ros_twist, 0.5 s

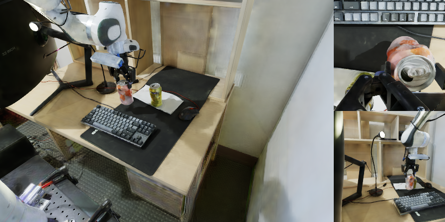R 592 142 166, 0 0 -100, -9 100 0, 65. Camera 83 -451 629, 64 44 -64, 56 -83 -1

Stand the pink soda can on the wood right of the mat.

twist: {linear: {x: -0.010, y: -0.026, z: 0.001}, angular: {x: 0.00, y: 0.00, z: 0.00}}
gripper: {position: 0.065}
